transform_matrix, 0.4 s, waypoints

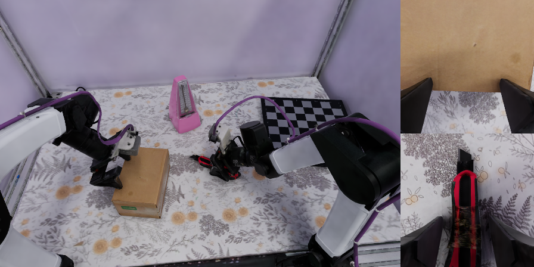R 323 -88 19, 43 71 -56, 86 -52 0, 59. L 266 178 114, -7 -61 -79, -99 13 -1, 83. Camera -125 -4 717, 64 -5 -77, -8 -100 -1
right matrix: 0.284 0.856 0.432 0.323 0.477 -0.517 0.711 -0.088 0.832 0.004 -0.555 0.019; gripper: 0.059
left matrix: -0.110 -0.991 -0.073 0.266 -0.779 0.132 -0.613 0.178 0.617 -0.011 -0.787 0.114; gripper: 0.083

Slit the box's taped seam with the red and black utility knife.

right matrix: 0.281 0.857 0.433 0.324 0.475 -0.516 0.713 -0.087 0.834 0.006 -0.552 0.039; gripper: 0.000
left matrix: -0.125 -0.988 -0.095 0.271 -0.806 0.157 -0.570 0.185 0.578 0.005 -0.816 0.085; gripper: 0.084
